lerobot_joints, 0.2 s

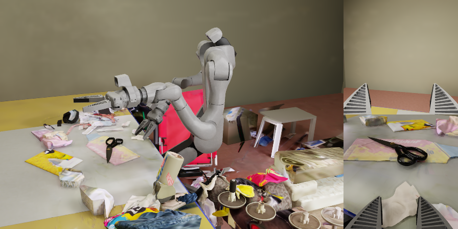R joints -121 -50 -4 -146 39 -44 -6, 127 -84 17, 61 47 -64, 61 -79 0, 69. L joints 82 0 -21 -147 2 59 3, 341 483 398, 90 43 0, 43 -90 0, 119. Base. Camera 90 1746 810, -7 -94 -34, -100 8 0
{"right_j1.pos": -120.6, "right_j2.pos": -50.3, "right_j3.pos": -4.2, "right_j4.pos": -146.0, "right_j5.pos": 38.7, "right_j6.pos": -43.7, "right_j7.pos": -5.9, "right_grip.pos": 57, "left_j1.pos": 82.3, "left_j2.pos": -0.2, "left_j3.pos": -21.0, "left_j4.pos": -147.3, "left_j5.pos": 2.1, "left_j6.pos": 58.9, "left_j7.pos": 2.5, "left_grip.pos": 99, "forward.pos": 0.0, "left.pos": 0.0, "turn_left.pos": 0.0}

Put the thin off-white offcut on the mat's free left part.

{"right_j1.pos": -120.6, "right_j2.pos": -50.3, "right_j3.pos": -4.1, "right_j4.pos": -146.2, "right_j5.pos": 38.9, "right_j6.pos": -44.0, "right_j7.pos": -6.0, "right_grip.pos": 53, "left_j1.pos": 82.3, "left_j2.pos": -0.2, "left_j3.pos": -21.0, "left_j4.pos": -147.3, "left_j5.pos": 2.1, "left_j6.pos": 58.9, "left_j7.pos": 2.5, "left_grip.pos": 99, "forward.pos": -0.3, "left.pos": -0.1, "turn_left.pos": 0.0}
